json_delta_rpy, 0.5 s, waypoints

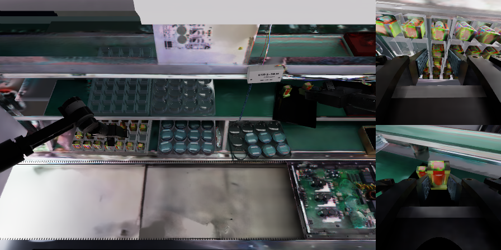R 705 -548 257, 73 27 -63, 34 -94 0, 31. L 589 249 81, 42 2 -91, -3 100 1, 41. Camera 58 -63 1016, 53 0 -85, 0 -100 0

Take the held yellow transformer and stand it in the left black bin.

{"right": {"position": {"x": 11.8, "y": 4.3, "z": -24.9}, "rotation": {"roll": 0.3, "pitch": 0.1, "yaw": 0.0}, "grip": 0.33}, "left": {"position": {"x": 2.2, "y": -0.5, "z": -8.3}, "rotation": {"roll": 0.0, "pitch": 0.1, "yaw": -0.3}, "grip": 0.51}}
